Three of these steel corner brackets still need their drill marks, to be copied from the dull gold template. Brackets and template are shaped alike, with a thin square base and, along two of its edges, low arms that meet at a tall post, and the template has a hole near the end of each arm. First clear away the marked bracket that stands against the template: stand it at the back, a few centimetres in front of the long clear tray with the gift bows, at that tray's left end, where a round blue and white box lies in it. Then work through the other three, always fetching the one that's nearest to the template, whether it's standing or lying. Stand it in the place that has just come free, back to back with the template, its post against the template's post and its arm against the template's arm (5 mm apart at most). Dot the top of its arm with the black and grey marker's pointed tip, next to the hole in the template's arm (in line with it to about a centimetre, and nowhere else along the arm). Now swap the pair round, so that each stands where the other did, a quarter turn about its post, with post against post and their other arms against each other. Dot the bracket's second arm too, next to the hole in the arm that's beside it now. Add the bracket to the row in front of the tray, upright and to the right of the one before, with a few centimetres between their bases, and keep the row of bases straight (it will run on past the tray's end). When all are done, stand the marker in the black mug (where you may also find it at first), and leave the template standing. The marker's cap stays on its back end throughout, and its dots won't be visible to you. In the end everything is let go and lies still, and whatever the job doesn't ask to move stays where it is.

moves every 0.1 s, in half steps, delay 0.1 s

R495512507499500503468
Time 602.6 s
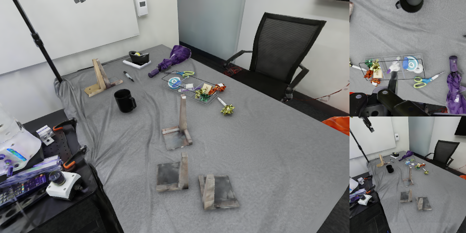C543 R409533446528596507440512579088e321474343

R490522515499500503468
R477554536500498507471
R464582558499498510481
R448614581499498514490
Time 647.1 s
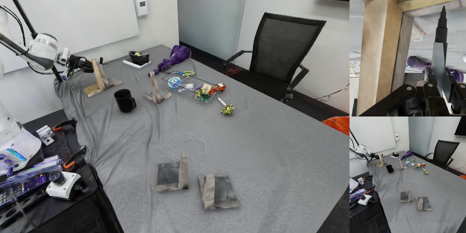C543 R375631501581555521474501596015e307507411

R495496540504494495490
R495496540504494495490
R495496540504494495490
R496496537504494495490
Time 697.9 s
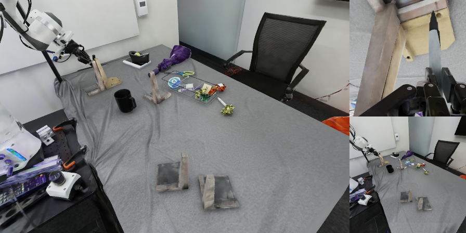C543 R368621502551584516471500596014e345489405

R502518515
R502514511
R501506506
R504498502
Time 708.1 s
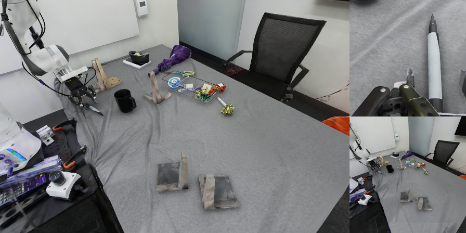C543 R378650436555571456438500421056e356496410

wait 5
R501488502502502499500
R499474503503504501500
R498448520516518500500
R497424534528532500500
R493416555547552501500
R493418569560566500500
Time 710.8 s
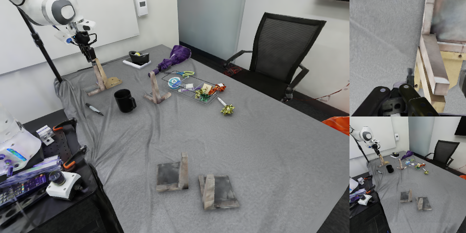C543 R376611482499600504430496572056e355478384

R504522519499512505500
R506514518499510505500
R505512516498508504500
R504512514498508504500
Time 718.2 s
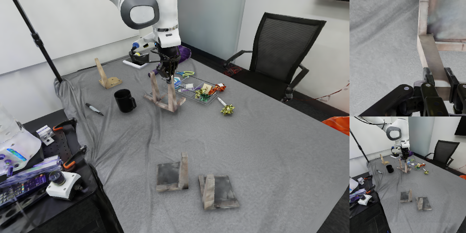C543 R489606418501600503557497582019e387488377

R533538529501518497490
R533524509502512496490
R531514505502508496490
R528508505501506495490
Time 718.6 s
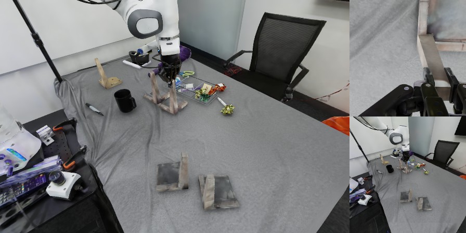C543 R490613421501600503562497579019e390492381

R526506506501506495490
R523502508502506496490
R522502506502506496490
R520502507
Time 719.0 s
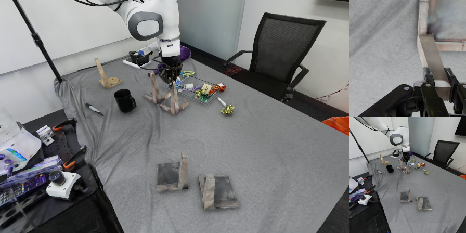C543 R490613421501600503562497578019e391493382

R520502507
R519502505
R519502505
R518500503
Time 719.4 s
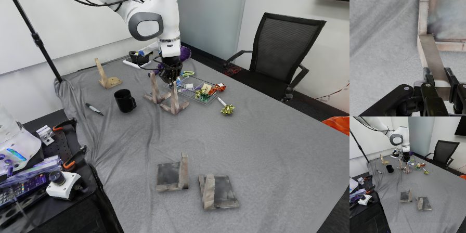C543 R491613421502600504563496578019e391493382

R514500504
R509500504
R504498502
hold
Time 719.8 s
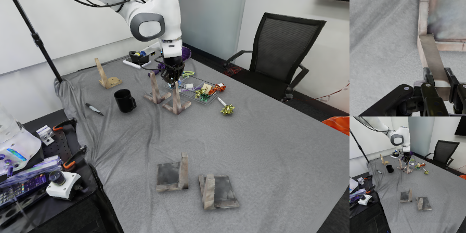C543 R493614422503600504564495577019e392494382

hold
hold
hold
R497498499498498501537
R497498499498498501537
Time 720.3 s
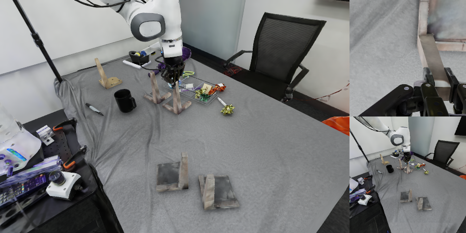C543 R493614422503600504564495577019e392494382

R497498499498498501537
R494504497498498501528
R489508493498498504519
R488510491498500504510
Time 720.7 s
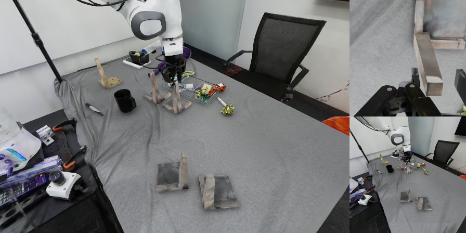C543 R494612423504600505564494577055e392494382

R489508493
R492508493
R494506494
R497504495
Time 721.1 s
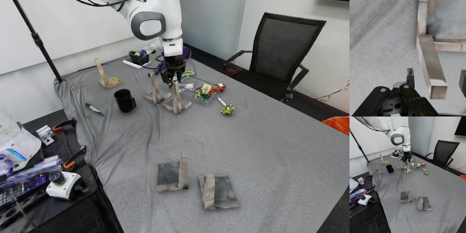C543 R493613422502600504564495577056e392494382

R500502496
hold
hold
R503486498
R503472498
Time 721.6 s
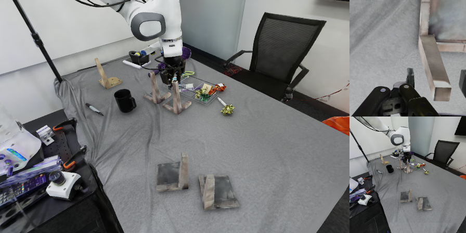C543 R493614422502600504564496577056e392494382

R511438480499494498500
R520404463500488500500
R541392423500476500500
R558392388500466500500
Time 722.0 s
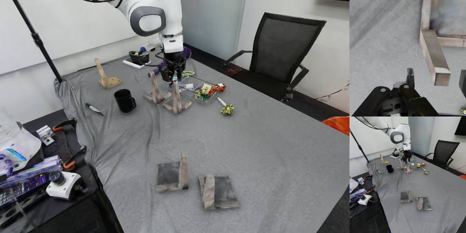C543 R495605418502600503561496579056e391492379

R561418354500458500500
R554446334500454500500
R531476330500452500500
R512496329501454502500
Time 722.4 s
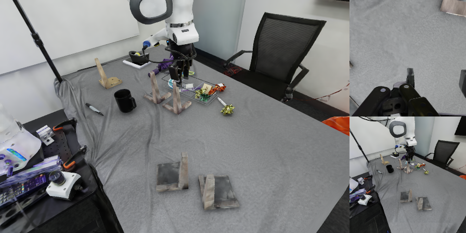C543 R504595393502600503544496590056e391489370

R491508332501454502500
R474514332501456502500
R470512332503456501500
R473508333503456498500
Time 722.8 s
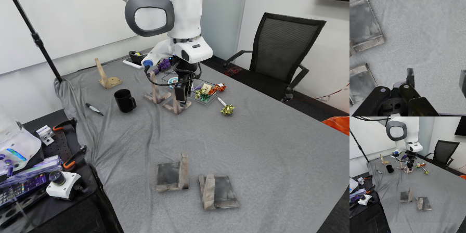C543 R503598365499600502525498597056e392488362

R480502334502456496500
R487498334504456495500
R494496346504460495500
R500494361504462495500
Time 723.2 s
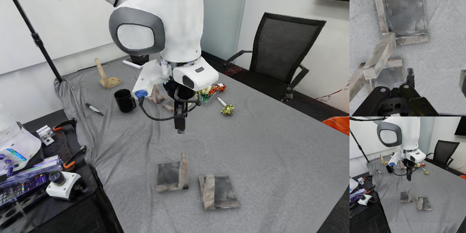C543 R500599338498600502505498600056e391487354

R505494400504470495500
R509494435504476495500
R514494473504484495500
R519494496504490495500
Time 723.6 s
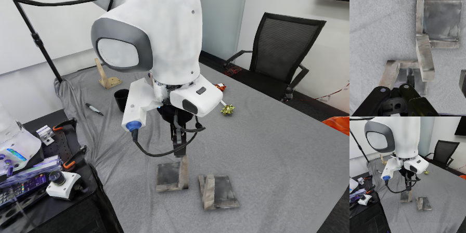C543 R497599323498600502494498600056e391487349

R520496507504494495500
R520496507504496495500
R520496507504496495500
R521496509504496495500
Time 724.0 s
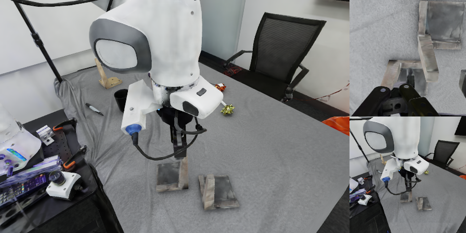C543 R498599323498600502492497600056e391487349

R517496506
R514500504
R510502501
R506504499
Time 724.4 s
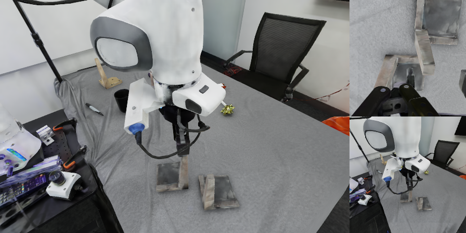C543 R500598324500600504491496599056e391487349

R502504496
R501502497
hold
hold
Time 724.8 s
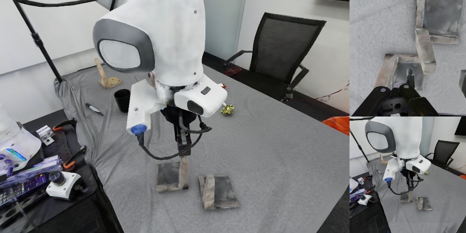C543 R500598324500600504491496599056e392488349

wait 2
R497512499
R497526499500502500500
R497560499
R496590500499504503500
R493592500
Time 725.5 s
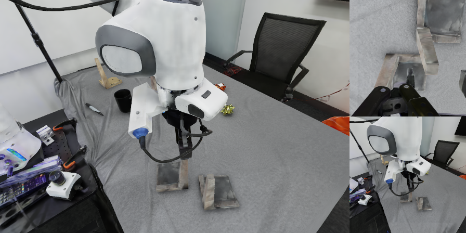C543 R501603323500600504492497600056e394489349

R492582502
R493550504
R494522506
R493504508
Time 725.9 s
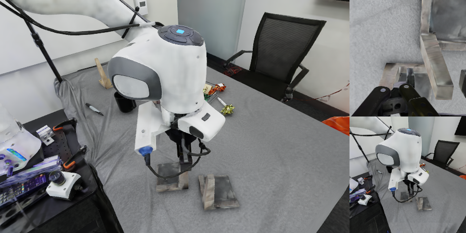C543 R501614323498600502493497600056e399493350

R493498508
R493496508
R493498508
R493498508
R492496507
R493496504
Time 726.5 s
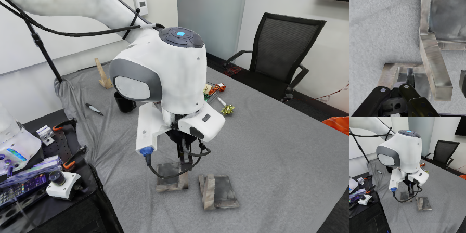C543 R501614324499600503492497600056e399493350

R491496501
R493498500
R495498499
hold
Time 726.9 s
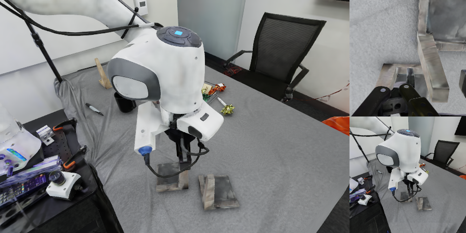C543 R500614324499600503493496600056e398492349

hold
hold
hold
R502502499500500500460
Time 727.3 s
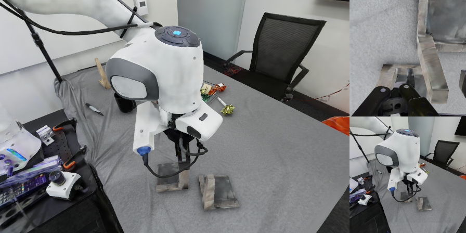C543 R500613324499600504493496600056e398492349

R501502497500500500460
R501502497500500500460
R502502499500500500460
R502502499500500500467
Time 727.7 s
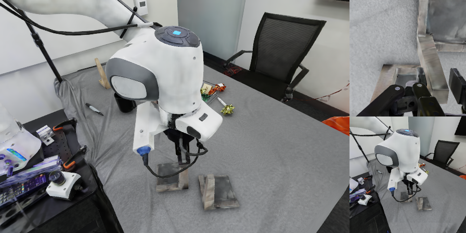C543 R500613324499600504493496600023e398492349

R502502499500498500476
R502502499500498500481
R502502499500498500481
R502502499500498500481
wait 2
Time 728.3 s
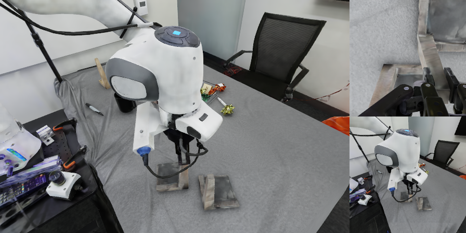C543 R500613324499600504492496600019e398492349

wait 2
R500486500
R500472500
R493454511
R485436522500498500490
R457422562500492500490
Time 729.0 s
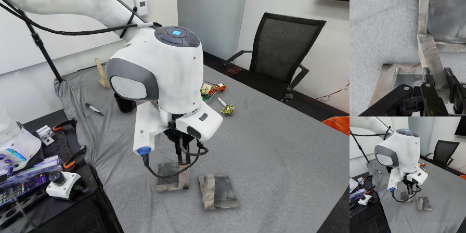C543 R500613324499600504492496600019e396491350

R429410597498488501490
R399408633498484501490
R379410654498482501490
R365412659498484501490
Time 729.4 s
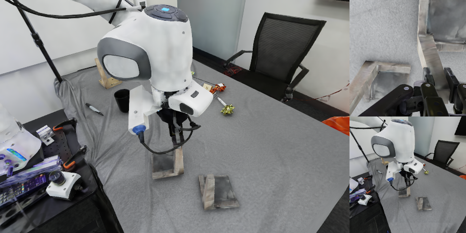C543 R492605340499600505482495598019e387484353

R361414655497484499490
R360416646496484498490
R362416640496484498490
R361414636496484498490
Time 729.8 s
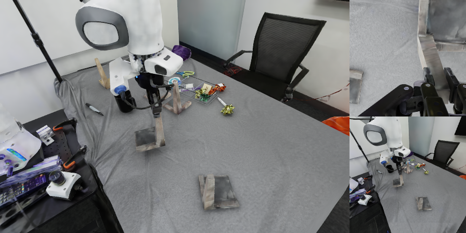C543 R475597365497600505470495595019e371476356

R362414633496484498490
R359410628496484498490
R360408625496482498490
R360410621498482497490
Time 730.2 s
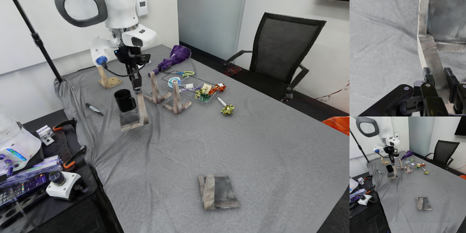C543 R456589388496600504459494591019e354471356

R361410620497482495490
R361422622498484497490
R360430625498486497490
R358448631499488498490
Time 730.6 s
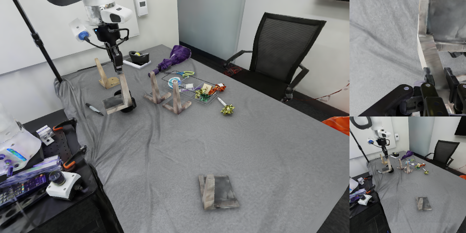C543 R437580408497600502447496585019e340470354

R359462632502490499490
R360482634502492499490
R364496632502494499490
R368512632502496499490
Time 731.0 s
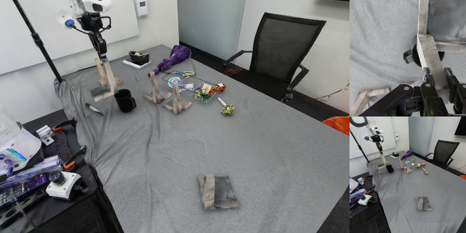C543 R415580428497600501439497579019e334471353

R375524635502498499490
R383540637504500500490
R387554640503500501490
R388564641
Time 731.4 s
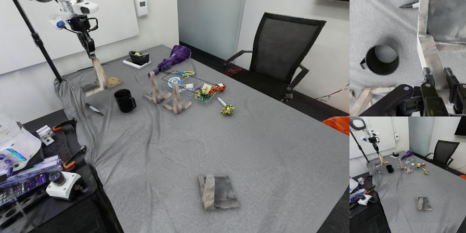C543 R396587447498600501435498576019e335471357

R389568643504502502490
R397566645
R407564646501502502490
R432562639
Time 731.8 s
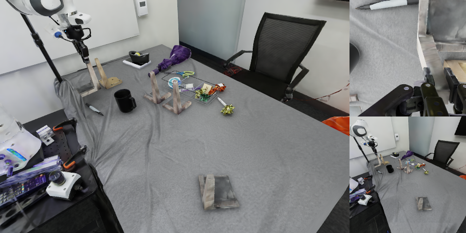C543 R378599464498600502433497574019e344472368

R455562630
R489550605501506502490
R514540584501506502490
R527524563502508499490
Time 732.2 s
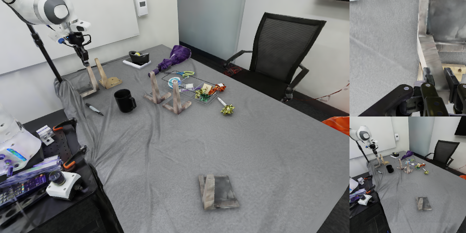C543 R371610477496600502432496573019e355476379

R535512552501508497490
R531502542500508496490
R526496536501506495490
R520490530501506495490
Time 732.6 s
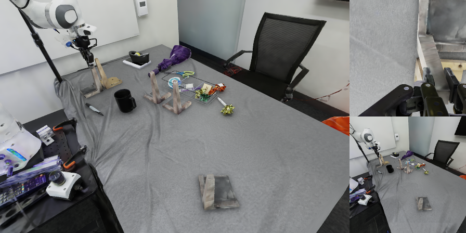C543 R374613481495600502432495573019e361479384

R514490524500506496490
R511488519500508496490
R511488519500508496490
R512488516500506496490
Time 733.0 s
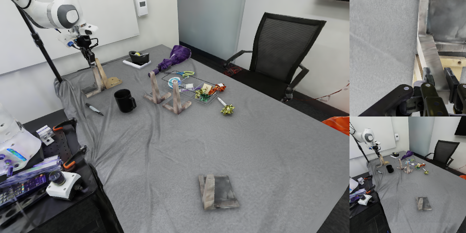C543 R375613482495600502432495573019e361479385

R512488516500506496490
R509490516500506496490
R506490510
R502492503
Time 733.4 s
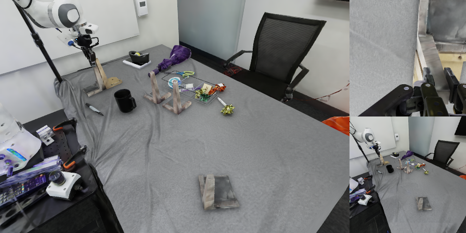C543 R376612484497600503434495575019e362480386

R501496497
R501498497
R501498495
R500500496
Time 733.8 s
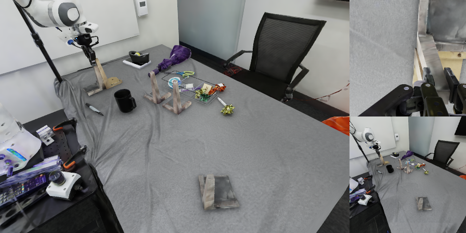C543 R376612484497600503434496575019e361480386

hold
hold
hold
R499498498500498500540
R499498498500498500540
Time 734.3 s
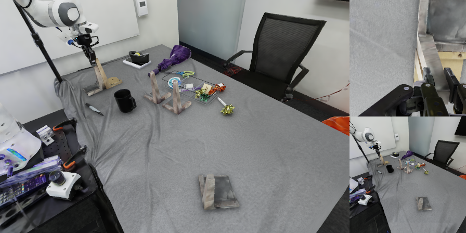C543 R376612484497600502434496575019e361480386

R501498497500498500540
R499504494498498501534
R497508490498498501525
R495510491498498501516
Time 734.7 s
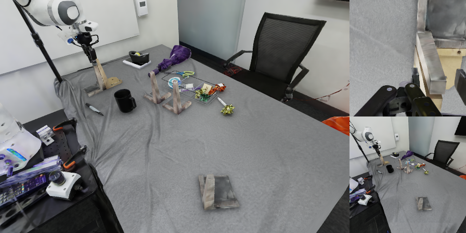C543 R377611485498600503434496575055e361480386

R496510493498498501507
R496510493
R497508495
R499506498
